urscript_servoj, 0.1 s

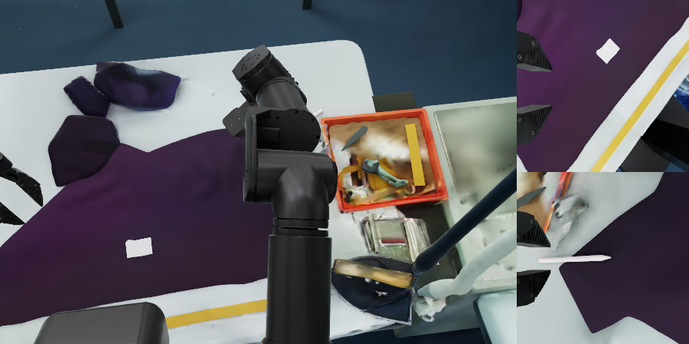R joints 67 -169 -5 -57 -45 -5 47, 640 -354 85, 20 -38 -91, 89 46 0, 29. L joints -104 55 -106 -85 27 -16 -91, 420 228 195, -27 -26 -93, -71 71 0, 43. Camera -15 -182 1212, 41 -5 -91, -12 -99 0
servoj([1.1781, -2.9536, -0.0930, -1.0014, -0.7895, -0.0902, 0.8247]) # right
rq_move(187) # right
servoj([-1.8174, 0.9602, -1.8416, -1.4899, 0.4789, -0.2715, -1.5918]) # left
rq_move(153) # left

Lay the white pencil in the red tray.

servoj([1.1822, -2.9522, -0.0951, -1.0047, -0.7897, -0.0885, 0.8217]) # right
rq_move(183) # right
rq_move(152) # left
